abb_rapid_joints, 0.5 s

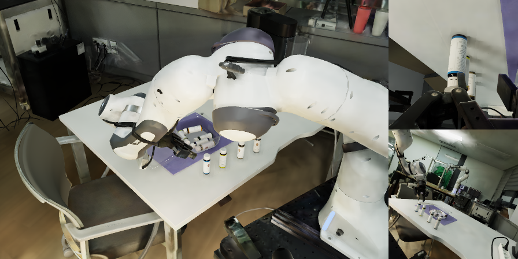R joints 73 62 -46 -94 10 104 124, 484 185 85, -21 -72 -66, 97 -22 -8, 40. Camera -307 679 836, 69 -44 -58, -54 -84 0
MoveAbsJ [73.0,61.8,-46.3,-94.2,10.2,103.8,124.4], vmax, fine, tool0;
g_MoveTo 39.6;

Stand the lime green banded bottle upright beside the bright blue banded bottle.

MoveAbsJ [71.5,43.8,-47.3,-113.0,9.4,126.0,98.3], vmax, fine, tool0;
g_MoveTo 39.9;
